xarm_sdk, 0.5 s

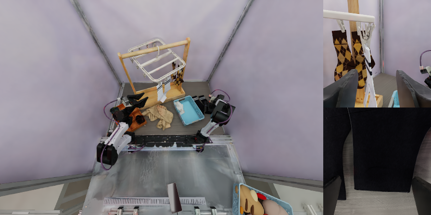R 296 -468 22, 37 0 -93, -9 -100 -3, 81. L 237 144 393, 50 -67 54, -80 -60 0, 42. Camera -188 4 950, 50 2 -86, -1 -100 -3
right.set_servo_cartesian([296.1, -468.1, 22.3, -178.2, -21.5, -5.5])
right.set_gripper_position(782)
left.set_servo_cartesian([237.2, 143.5, 393.2, -0.3, -57.2, 127.1])
left.set_gripper_position(406)

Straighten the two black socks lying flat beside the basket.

right.set_servo_cartesian([302.8, -477.3, 31.2, -179.9, -22.7, -4.7])
right.set_gripper_position(793)
left.set_servo_cartesian([237.0, 143.3, 393.2, -0.3, -57.2, 127.1])
left.set_gripper_position(410)
